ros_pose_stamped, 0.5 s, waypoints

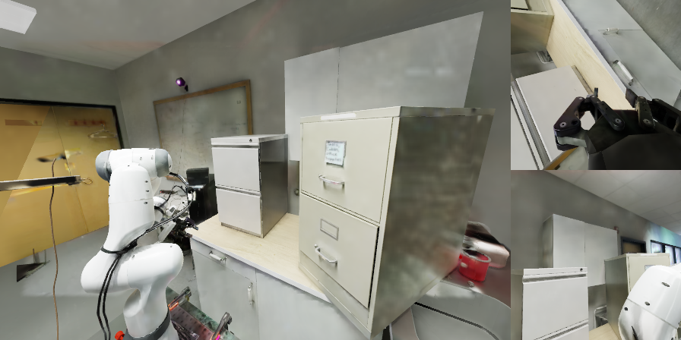R 425 317 133, 62 -45 -64, -35 57 -74, 62. Camera -176 -552 734, 81 54 -23, 54 -84 -5
pose: {position: {x: 0.4255, y: 0.3168, z: 0.1328}, orientation: {x: -0.305, y: 0.853, z: -0.351, w: 0.239}}
gripper: {position: 0.0620}

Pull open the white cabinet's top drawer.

pose: {position: {x: 0.5337, y: 0.3288, z: 0.2648}, orientation: {x: -0.360, y: 0.804, z: -0.332, w: 0.338}}
gripper: {position: 0.0619}
